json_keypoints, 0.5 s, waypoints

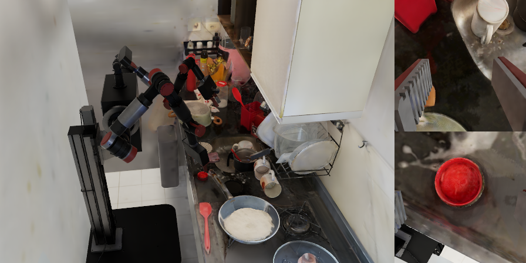R 364 -211 87, 23 13 -96, 49 -87 -1, 70. L 529 207 204, 51 -22 -83, -42 -91 -1, 40. Camera 154 -1553 1226, 12 82 -56, 99 -14 0
{"right": {"points": [336.7, -227.4, 202.2, 342.5, -171.9, 86.8, 386.2, -250.6, 86.4]}, "left": {"points": [467.7, 233.5, 303.5, 516.8, 179.4, 203.8, 541.6, 233.6, 204.4]}}

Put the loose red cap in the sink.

{"right": {"points": [344.4, -216.8, 141.7, 350.0, -161.6, 26.2, 394.4, -239.9, 26.0]}, "left": {"points": [467.7, 233.6, 303.6, 516.8, 179.7, 203.8, 541.5, 233.6, 204.4]}}
